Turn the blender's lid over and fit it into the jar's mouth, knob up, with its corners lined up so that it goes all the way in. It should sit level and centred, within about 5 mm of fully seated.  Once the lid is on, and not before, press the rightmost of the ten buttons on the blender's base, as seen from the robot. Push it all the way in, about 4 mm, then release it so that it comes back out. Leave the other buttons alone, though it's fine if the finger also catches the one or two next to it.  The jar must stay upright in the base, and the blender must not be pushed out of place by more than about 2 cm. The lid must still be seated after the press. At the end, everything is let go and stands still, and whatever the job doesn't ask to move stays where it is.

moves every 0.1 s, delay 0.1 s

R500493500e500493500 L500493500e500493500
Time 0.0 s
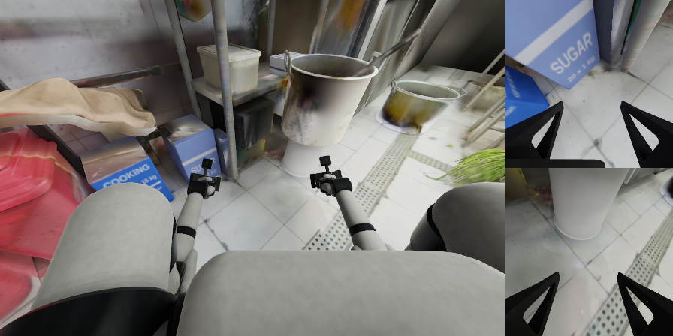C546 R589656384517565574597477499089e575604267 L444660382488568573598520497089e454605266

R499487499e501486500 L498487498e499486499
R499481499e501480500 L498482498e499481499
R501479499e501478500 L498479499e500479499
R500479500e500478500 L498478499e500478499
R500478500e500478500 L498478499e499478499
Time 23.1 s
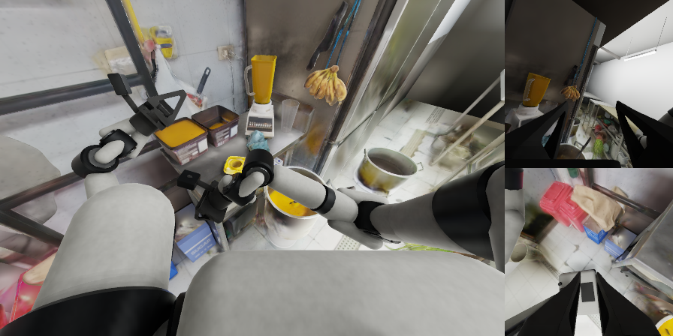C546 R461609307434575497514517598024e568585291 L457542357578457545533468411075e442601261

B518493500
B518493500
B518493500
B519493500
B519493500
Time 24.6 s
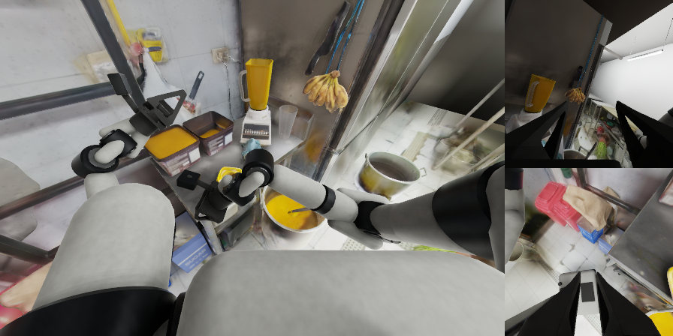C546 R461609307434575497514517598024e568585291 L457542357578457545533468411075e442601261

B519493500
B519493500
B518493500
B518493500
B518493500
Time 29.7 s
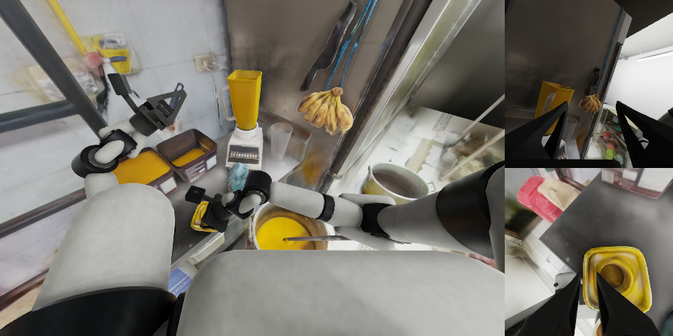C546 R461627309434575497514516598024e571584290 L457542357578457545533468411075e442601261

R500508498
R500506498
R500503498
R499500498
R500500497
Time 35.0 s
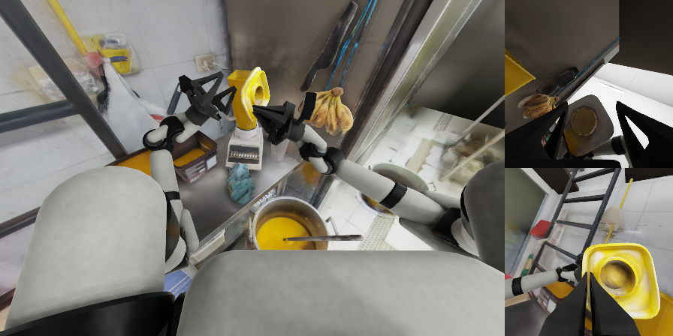C546 R499547347411454507526464590003e599575279 L485538366574438525468434432075e455598280

R502486503503499505498 L506501502497502499500e496498500
R502487503503499504498 L505501502498502499500e494497499
R503488503502500504498 L504502503498502500500
R502486502502500504498 L503501503
R502486503503500504498 L505500502498502499500
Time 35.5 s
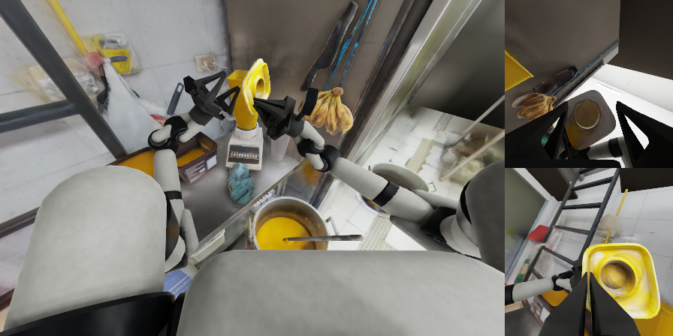C546 R500543349414449506528463589003e597577281 L487538366574437524464433435075e454597280

R502489502502500503498 L504501502
R502492500 L502503502
R502494499 L501502502
R502494499 L502501501
R502494499 L502501501
R502494499 L501501501
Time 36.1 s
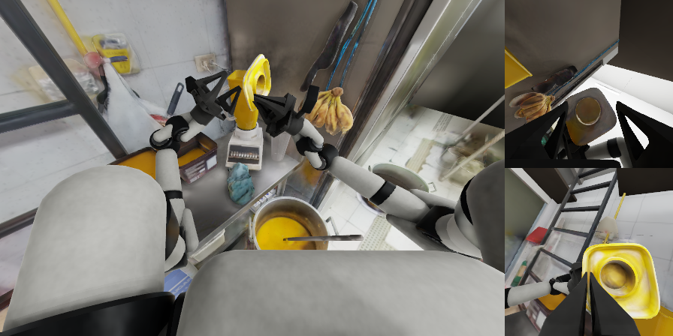C546 R500542350415447505529463588003e596578282 L488538366574436523462433436075e454597281

R501495500
R501496500
R500497499
hold
hold
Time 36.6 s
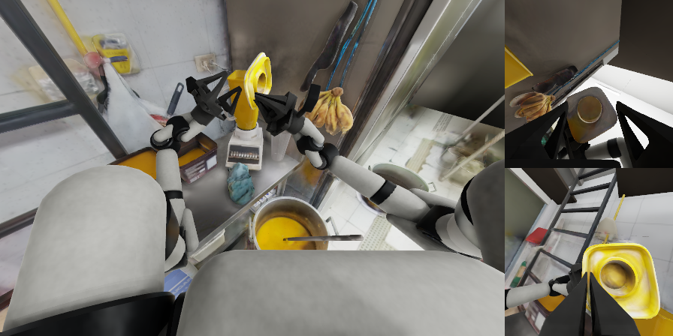C546 R500541350416446505529463588003e596578282 L488538366574436524462433436075e455597281

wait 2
L511498498
L519496497499500500500
L520493494
L514494494
L512496495
L511495495500500499500
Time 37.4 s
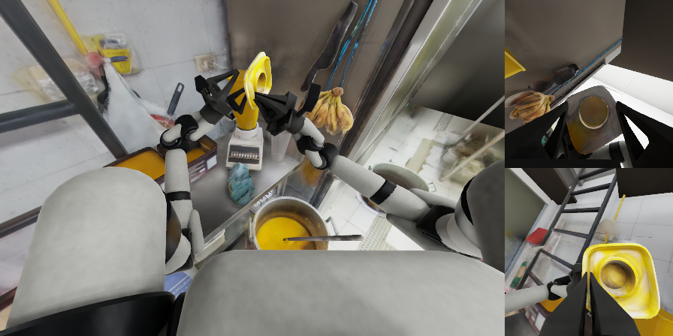C546 R500541350416446505529462588003e596578282 L495537366574437524462432437075e458599280

L509495496
L507496495
L507496495
L507496495
L508496495
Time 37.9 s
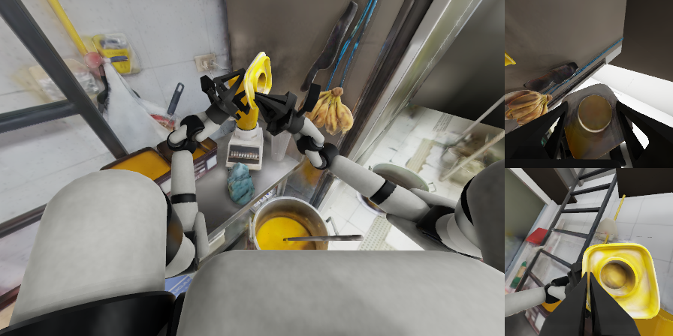C546 R500541350416446505529462588003e596578282 L500536364573437525462431438075e460600279

L505496497
L502497498
L501497498
L501497498
L500497498
L500498498
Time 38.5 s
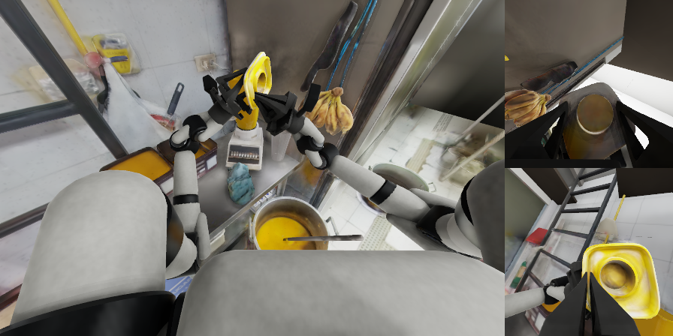C546 R500541350416446505529462588003e596578282 L501536364573436525462432438075e461601279

L500498499
hold
hold
L500499499500500501460
L500499499500500500460
L500499500500500500460
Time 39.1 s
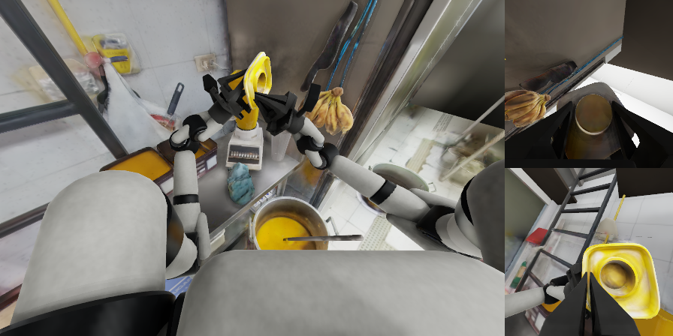C546 R500541350416446505529462588003e596578282 L501535363573436524462432438056e461601279

L500500500500500500460
L500500500500500500460
L500500501500500500460
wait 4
R500499500500500500520
R500499501500500500520
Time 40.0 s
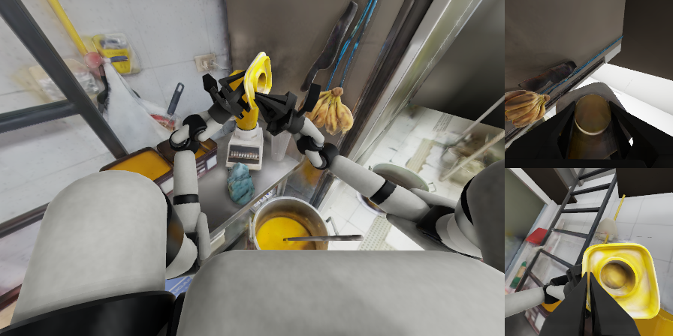C546 R500541350416446505529462588005e596578282 L501535363573436524462432437051e461601279

R500500500500500500516
hold
hold
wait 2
R510500495 L496499501
R521501490 L492499504
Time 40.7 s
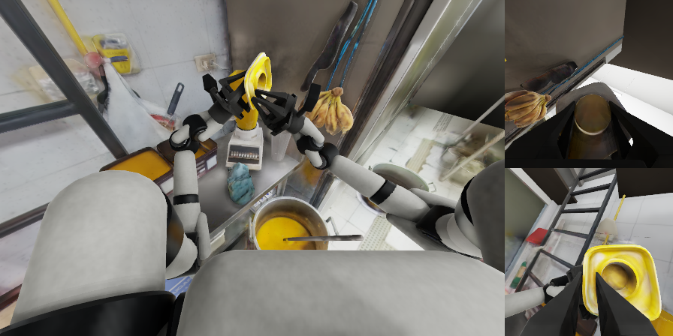C546 R500540349416446504529462588021e597577281 L501536363573437525462432437051e461600279

R521507492496504497500 L492499505501498505490
R514518498492507494500 L492496505502496510490
R507523502489510493494 L495494505503495515490
R503527503488510491494 L497495506503494518490
R501529502487510491492 L497494505503493519490
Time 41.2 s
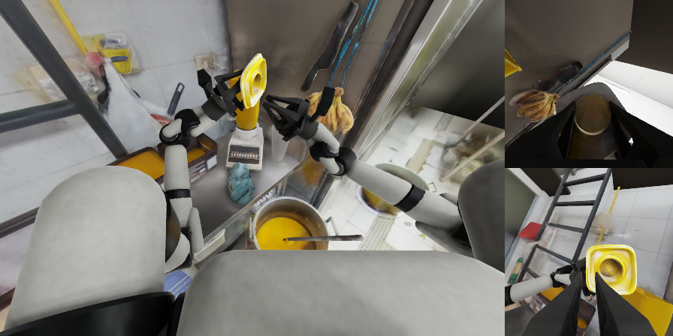C546 R507544347414452517535468588018e605572275 L498536366580446527473428435051e456597282

R502528503487511491500 L498493504504493519490
R502527503487511492500 L498493504504494519490
R502527503487510492500 L497494505504493520490
R501527503487510491500 L496493505504493520490
R501526504488511491500 L496493504504493519490
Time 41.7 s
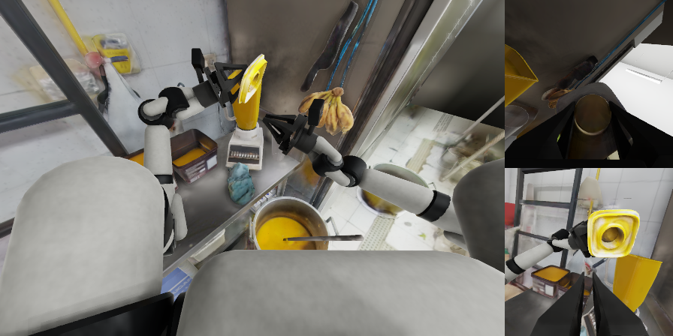C546 R508557350414471542548483586012e611566270 L497535369590472534503428431051e448590286

R500524505488511492495 L496493505505493519490
R500524506488510492495 L496493505505493519490
R498522506488510492500e499488507 L496493505504493519490
R498522507488511492500e497490509 L496493505504493519490
R498521510489510492496 L496494507504494519490e476470503
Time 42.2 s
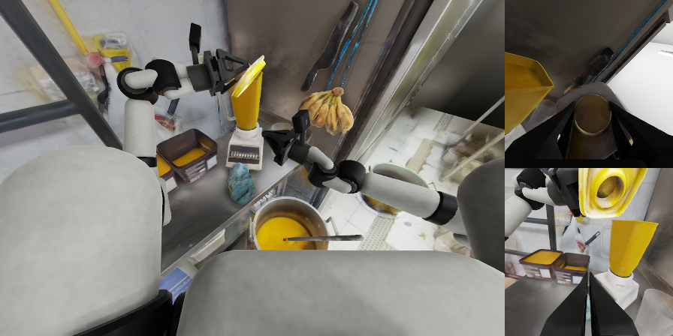C546 R507571352422494562562493578002e611563270 L495533372590498543532437429051e440580290

R497521511489510492500 L495495508504494520490e475467502
R495522510488510493500 L492495511504493520490
R495524511487511493500 L491495513504492519490
R495524512487511492500 L490499516503493518490
R493523509487511495500 L489500517503493518490e484464501
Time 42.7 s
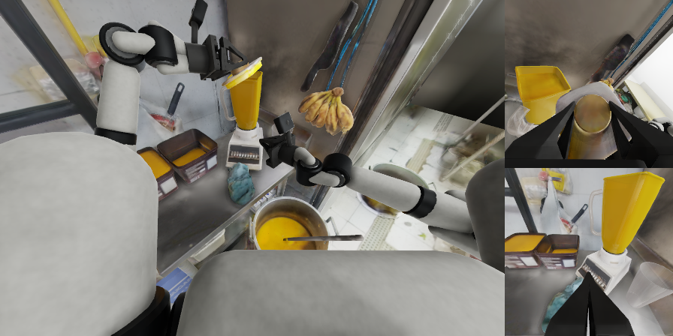C546 R506581359436519574575496566000e604570274 L492531376582523553557456430051e432566292

R490529503486510496500 L488499518504494518490e484461499
R490526506487510495500 L486496520505494518490
R496509507493507498500e450534491 L490494513503495511490
R497508507494507498500e459521496 L493495510502496509490
R499515507492507496500 L492499512502496511490
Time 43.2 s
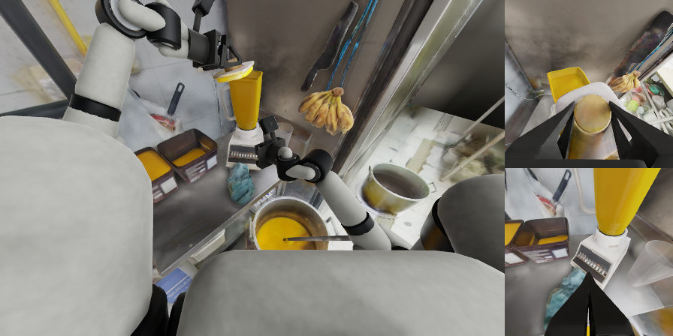C546 R503591362450539578584500554000e578600269 L488532384568540561572477435051e427552293

R496516506492507496500 L490499514503496512490e496475499
R497510503496504498500e473508497 L494497507502498507490e495481497
R498509502496503498500 L494495507502498505490
R498511501495503498500 L494496508502498505490
R498510503495504497500e477504499 L495497508502498506490
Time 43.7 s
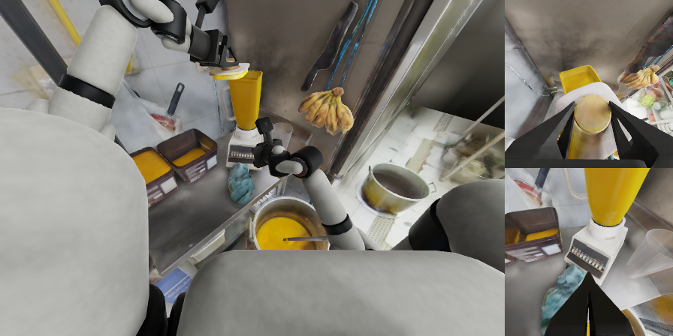C546 R503596365459548578589501546000e565604269 L485533389559548565578488438051e427545293

R498510502495504497500e475504497 L496496507502498505490
R495511500495502498500 L496496507502498505490
R496511501495502498500 L496497507502498505490
R499509501496502498500e483502497 L497498505501499504490
R500505501498502499500e486502496 L499497503
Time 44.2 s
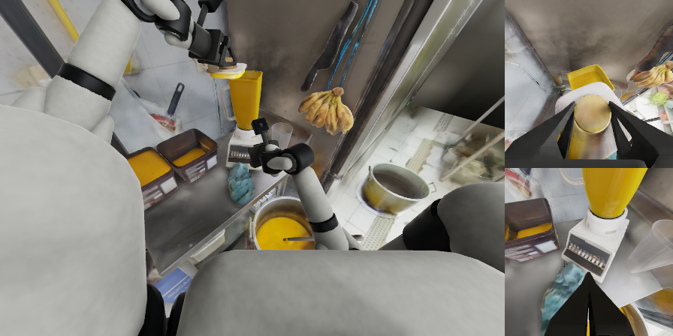C546 R502600367466554577591500541000e557605270 L483534392552552567580496440051e427541294

R497504497 L499497501
R498502497 L499497500
R498502498 L500498501
R498502498 L500498501
R499501498
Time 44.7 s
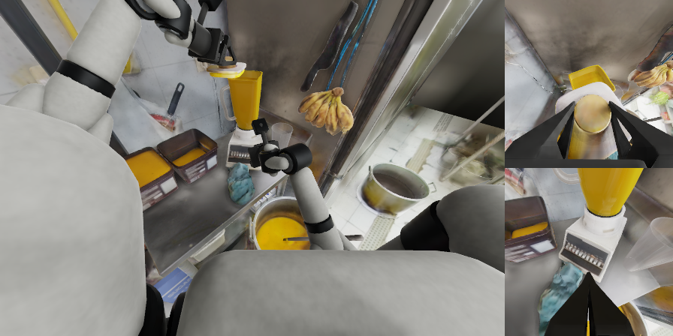C546 R502600367467555577592500540000e554606269 L483533392552553567580497440051e428540294

hold
hold
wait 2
L508501512
L517503523
L519501518501501500490
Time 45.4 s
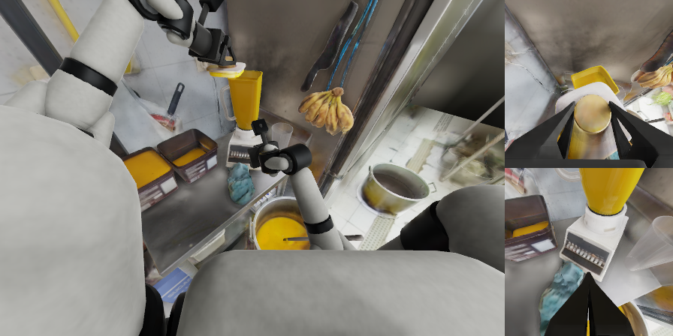C546 R502601367467556576592500540000e554606269 L483534396550553568581498441051e429539296

L523498517
L521498522
L519500518
L519501513
L515500513
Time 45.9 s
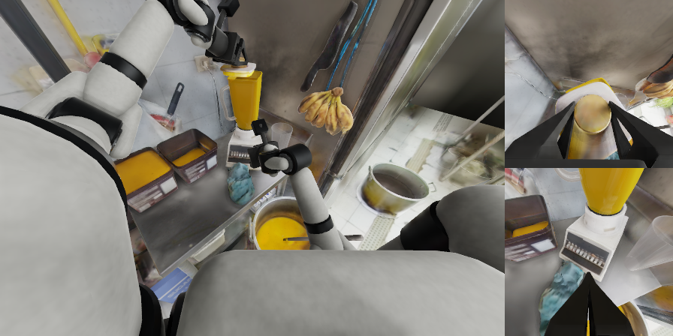C546 R502601367467556576592500540000e554606269 L491536405551553568581499441051e438536301

L514503512500500500490
L511501506
L508502503
L505504502
L504508502
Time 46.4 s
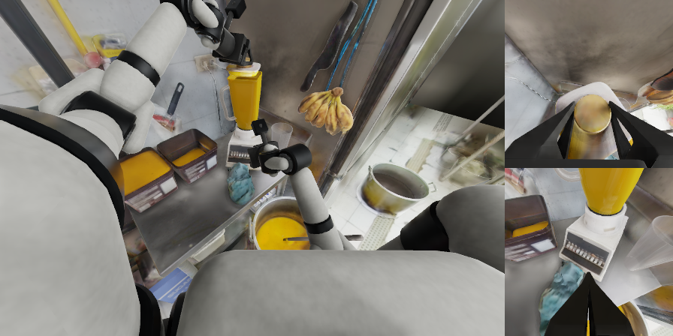C546 R502601367467556576592500540000e554606269 L495537409550553569581500441051e442535304

L504509502
L503509501
L502510500
L502508500
L502504500
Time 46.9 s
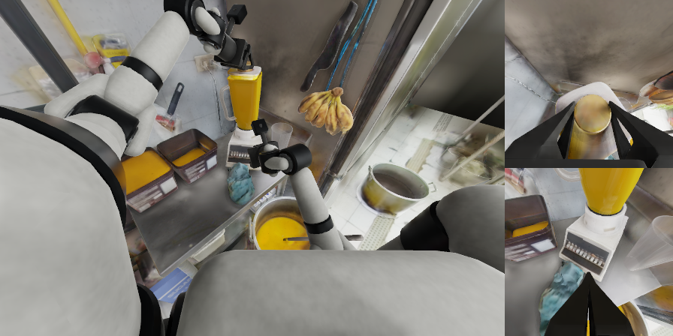C546 R502601367467556576592500540000e554606269 L496540410551553568581499441051e442537304

L503500499
L503499499
L503499499
L502498499
L502498499
L501499500
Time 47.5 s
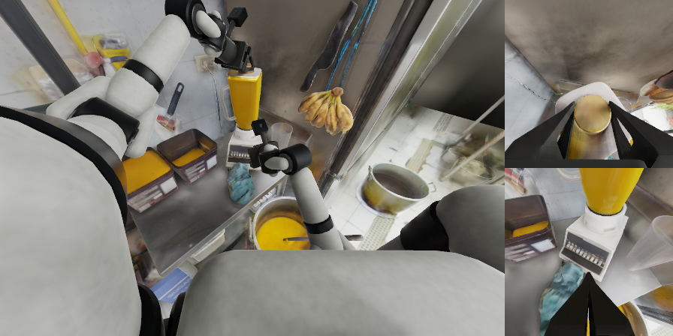C546 R502601367467556576592500540000e554606269 L496541410551553568580499441051e442538304

hold
hold
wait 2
L500499500500500500520
L500499500500500500520
L501499500500500500518
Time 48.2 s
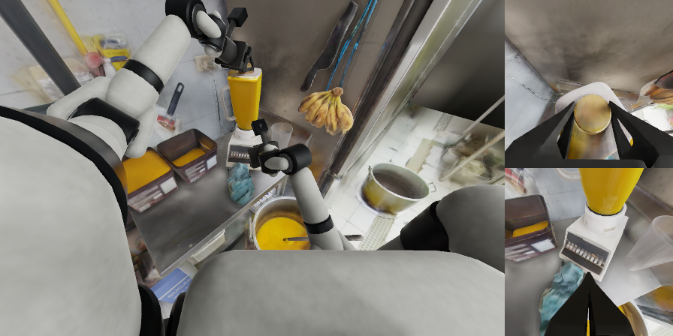C546 R502601367467556576592500540000e554606269 L496541410551552568581499441059e442538304

hold
hold
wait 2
R501506505 L497488494
R502512510 L493477489
R502514512 L484477481501502500500
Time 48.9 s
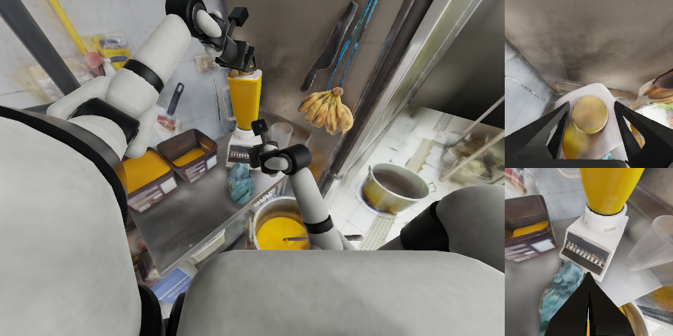C546 R502602367466556576592500540000e553606269 L497540409551553568580499440069e441538303

R505513513e495500498 L475479476502503500500
R503507509e491501497 L479490480
R503506509 L478501480499503499500
R502509509 L479502475500504498500
R505509510 L476498473501504499500
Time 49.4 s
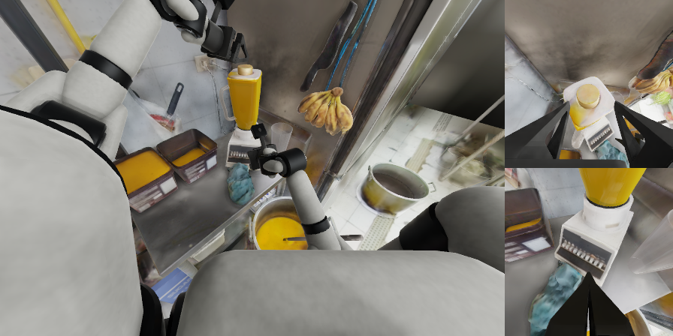C546 R502608371465556575591501541000e552606268 L489532398555550567577500436069e432536297

R505504508 L482498484
R504503507501500499500e493500498 L487500487500503499500
R504503507e492500498 L490498486501503498500
R503504506 L488498486501502499500
R502504505 L489499489
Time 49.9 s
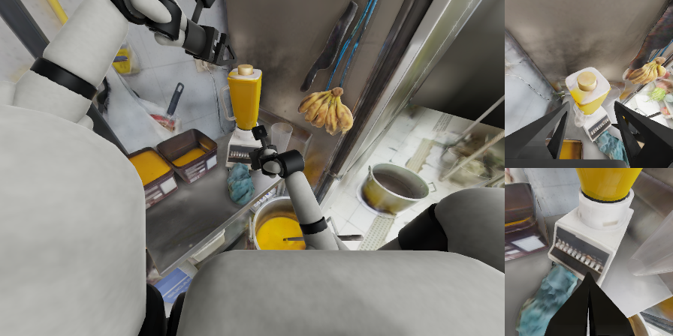C546 R503611374466556575591500541000e551607268 L482531390559548565574501432069e423538289

R503502505 L492499490500502499500
R503501504 L494498492
R503501505 L494499493500502499500
R503502505 L495499493
R503501504 L494498493
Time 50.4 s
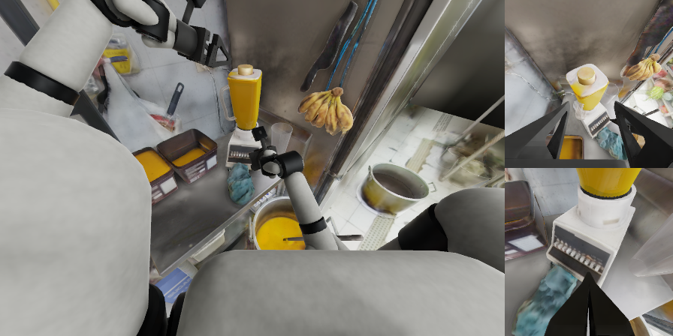C546 R503612374466556575591500541000e551607268 L478531386561547564572501431069e419539285

R503500504 L495498493500502500500
R503499504 L497499495
R503500504 L498499498e500504500
R502499503 L499498499e501504501
R502499503
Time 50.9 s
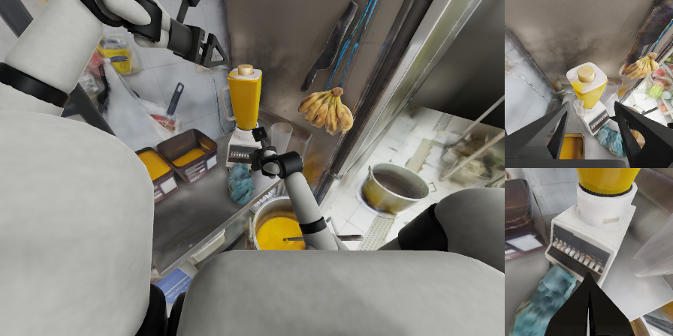C546 R503613375466556575591500541000e551607268 L477530384561546564572501430069e417539284

R502498503 L501501499
R503498503
R503499503
R502499502
hold
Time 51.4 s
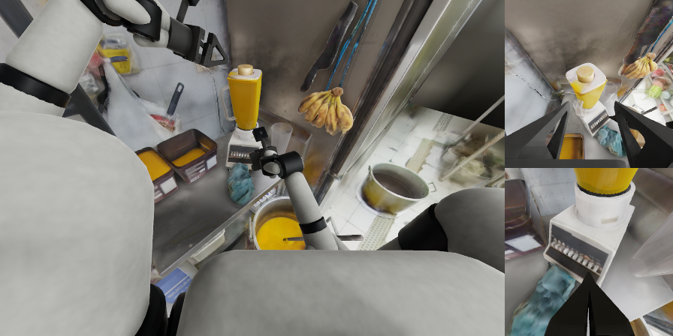C546 R503613375466556576591500541000e551607268 L477530384562546563571501430069e418539284

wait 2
R501502504
R502505507
R502505505
R501502505499500500500
R501502506
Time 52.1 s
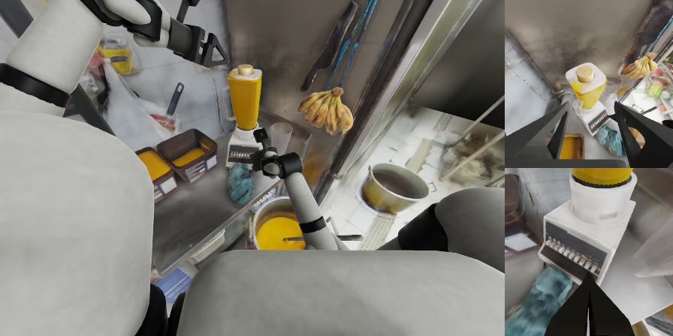C546 R504616377466557575591500541000e551607268 L477530384562546563571501430069e418539284

R501501505
R499502503
R499503503
R500504504
R501505504
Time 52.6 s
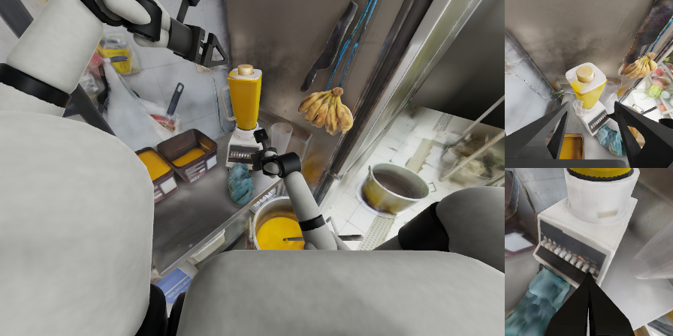C546 R504618379466557575591501541000e551606269 L477530384562546563571501430069e418539284

R500503503
R500500502
R501500502
R501500502
R501500502
R501500502
R501500502
R501500502
R501500502
R501500502
R501500502
R501500502
R501500502
R500491498501501500514
R500483493501501500505
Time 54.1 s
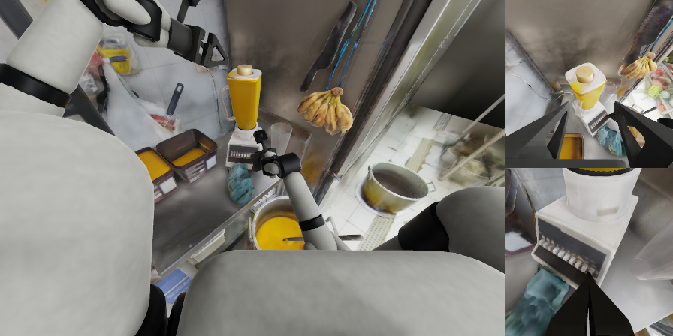C546 R504619379466557575591501541000e551606269 L477530384562546563571501430069e418539284

R499472483501500500518
R499467475501500500513
R496464465500499500540
R499467458499500499533
R500480473500500500521
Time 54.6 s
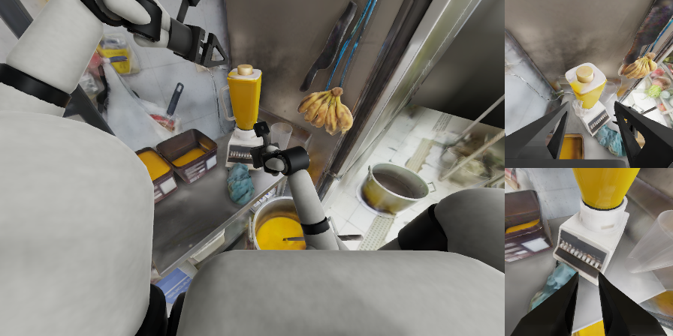C546 R503604368466556575591501541038e551607267 L477530384562546563571501430069e418539284

R501494491500500500505
R504504499
R501501499
hold
hold
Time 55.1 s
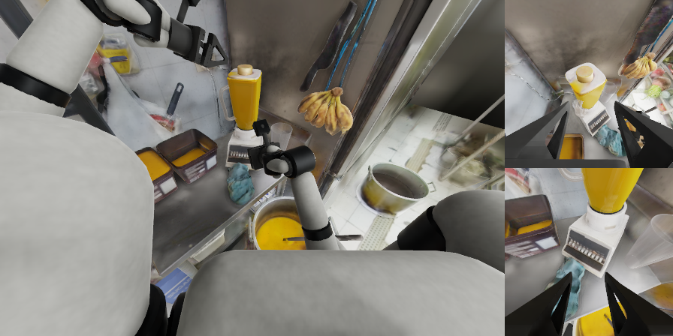C546 R503600364465556575591501542050e550607265 L477530384562546563571501430069e418539284

hold
hold
hold
hold
hold
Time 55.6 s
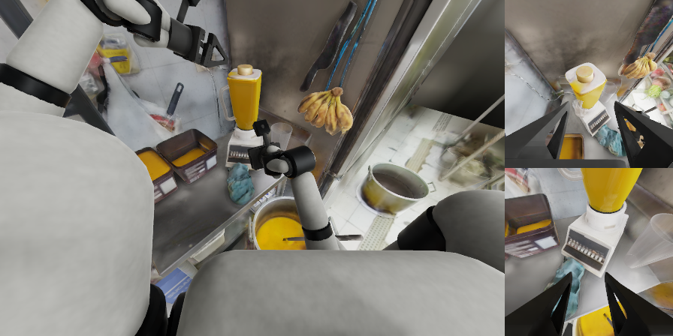C546 R503600364465556575591501542050e550607265 L477530384562546563571501430069e418539284

hold
hold
hold
hold
hold
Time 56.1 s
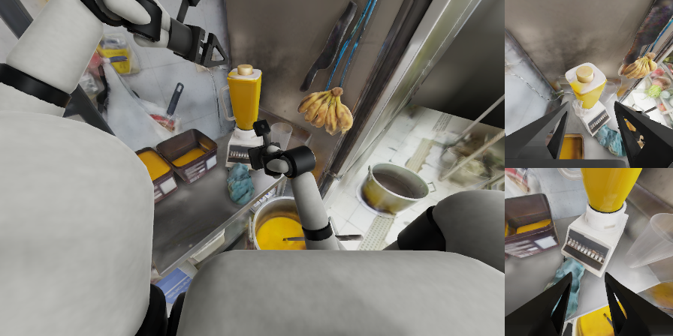C546 R503600364465556575591501541050e550607265 L477530384562546563571501430069e418539284

done
